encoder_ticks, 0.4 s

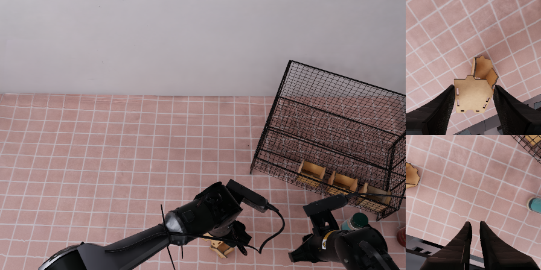R joints 17 59 -35 1 56 -1, 178 -232 126, 19 8 -98, 33 -95 -1, 12. L joints -57 109 -87 -1 67 -25, 214 -33 112, 3 -3 -100, -53 -85 1, 51. Camera 18 8 939, 47 0 -88, 0 -100 1
2240,2723,1647,2054,2689,2036,12,1394,3292,1058,2037,2812,1760,51

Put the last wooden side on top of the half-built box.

2238,2720,1650,2049,2684,2049,11,1359,3326,1058,2031,2804,1813,40
